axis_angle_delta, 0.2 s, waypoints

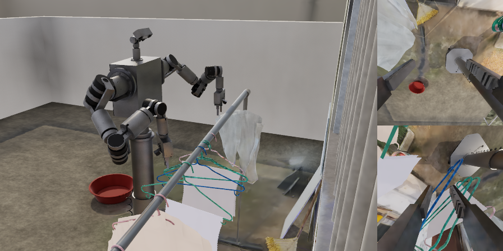R 333 -378 1379, 5 6 -100, -62 79 1, 26. L 384 440 1409, 3 -1 -100, 0 -100 1, 78. Camera 930 -1742 2125, -31 89 -34, 94 33 0

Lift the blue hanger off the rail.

right position: 0.7 1.0 -0.5; rotation: 0.00 -0.05 -1.00 21.0; gripper: 2.6
left position: -0.2 0.1 0.0; rotation: 0.20 0.73 -0.65 0.1
